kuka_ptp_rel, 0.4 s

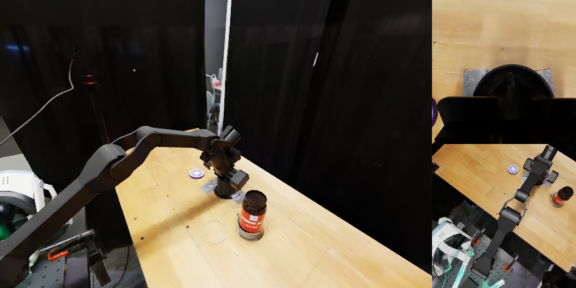R joints 10 149 129 -39 1 0, 608 111 42, 50 8 -86, 18 -98 1, 7. Camera 248 -321 485, 49 74 -46, 85 -53 4

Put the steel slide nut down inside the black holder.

PTP_REL {A1 0.06, A2 -1.76, A3 -3.72, A4 3.39, A5 -0.04, A6 0.03}
GRIP(3.4)
